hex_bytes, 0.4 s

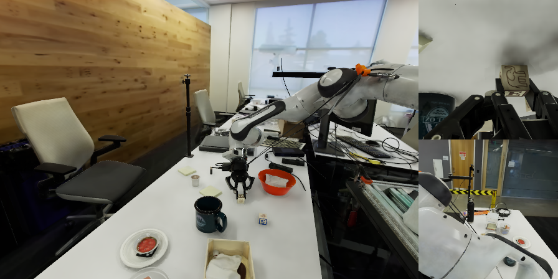R 146 538 766, 0 70 -71, 100 0 0, 30. Camera 564, 0 33 94, 100 -1 0

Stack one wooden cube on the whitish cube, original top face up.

4A781D89878BA75748FFF
